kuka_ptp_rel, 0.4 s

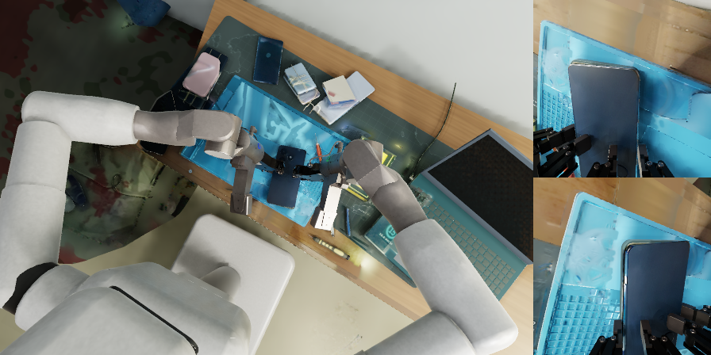R joints 95 35 -119 -82 -30 -54 22, 415 -83 23, -11 39 -91, -23 88 41, 20. L joints -76 33 93 -98 16 -9 -57, 400 -17 25, 11 -39 -92, -23 89 -40, 22. Camera 220 -79 892, 17 8 -98, 44 -90 0

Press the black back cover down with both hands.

R: PTP_REL {A1 -0.06, A2 0.26, A3 -0.15, A4 0.31, A5 -0.80, A6 -0.41, A7 -0.66}
R: GRIP(18.7)
L: PTP_REL {A1 0.15, A2 0.64, A3 0.18, A4 -0.34, A5 0.22, A6 -0.20, A7 0.27}
L: GRIP(19.9)
